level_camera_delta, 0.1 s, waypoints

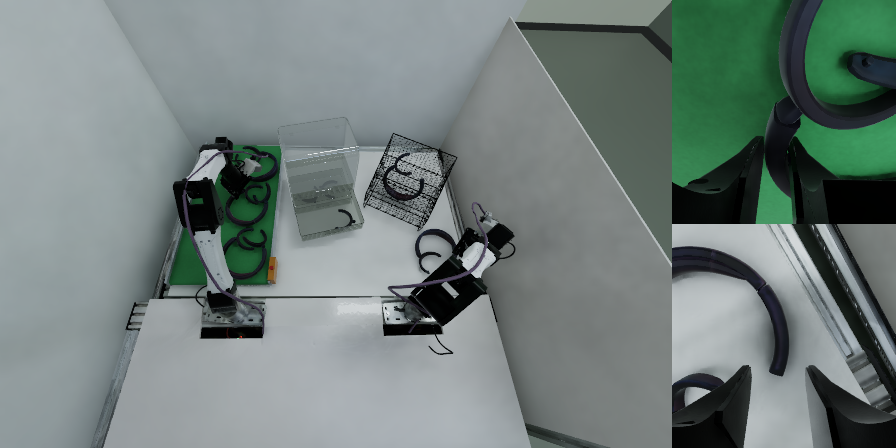R 495 874 361, 29 81 52, 86 2 -50, 36. L -370 901 609, 9 99 14, 74 3 -68, 15. Camera 964, 3 88 47, 100 -4 0

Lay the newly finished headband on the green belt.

R498500500500500500501 L500497503502501500485
